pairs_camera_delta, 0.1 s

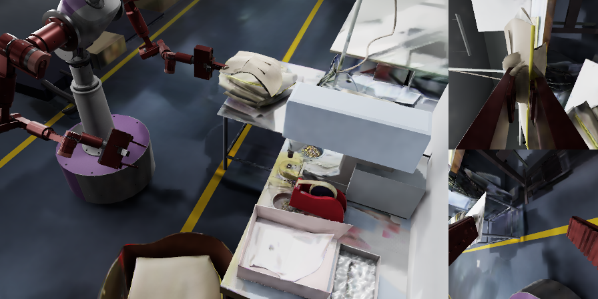R -381 31 1615, 80 31 51, -36 93 -1, 92. L 3 -404 1787, 94 28 -22, -5 72 69, 9. Base. Camera 1058, 0 -73 -69

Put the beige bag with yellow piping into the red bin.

R: position x=+29 y=-43 z=-12 rotation rx=+7.5 ry=+2.0 rz=-3.4 | L: position x=-26 y=+18 z=-18 rotation rx=+0.0 ry=+6.0 rz=+5.8 grip=-9 | base forward=+0 left=+0 turn_left=+0.0
